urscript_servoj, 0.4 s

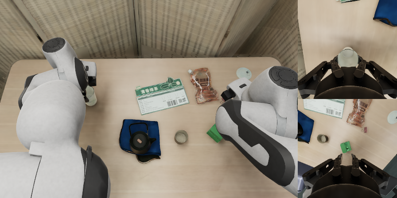R joints -7 -8 -4 -148 -1 140 -79, 428 -332 175, 0 0 -100, 41 -91 0, 32. L joints -34 37 36 -108 -30 134 60, 630 241 85, 0 0 -100, -100 -6 0, 63. Camera 213 -20 903, 41 -2 -91, -6 -100 -1
servoj([-0.1228, -0.1421, -0.0645, -2.5833, -0.0133, 2.4442, -1.3858]) # right
rq_move(160) # right
servoj([-0.6006, 0.6440, 0.6340, -1.8794, -0.5257, 2.3472, 1.0464]) # left
rq_move(66) # left

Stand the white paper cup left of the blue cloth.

servoj([-0.6082, 0.6320, 0.6450, -1.8726, -0.5132, 2.3303, 1.0371]) # left
rq_move(64) # left
